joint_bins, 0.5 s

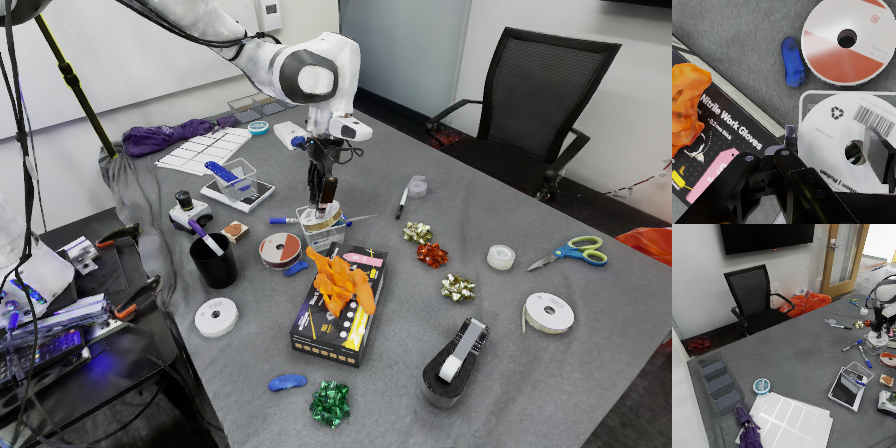R joints -28 38 14 -96 -24 114 15, 558 -212 119, -35 -13 -93, 28 93 -23, 53. Camera 255 -751 616, 41 63 -66, 81 -59 -5

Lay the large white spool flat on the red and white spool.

129 133 126 132 128 129 128 154
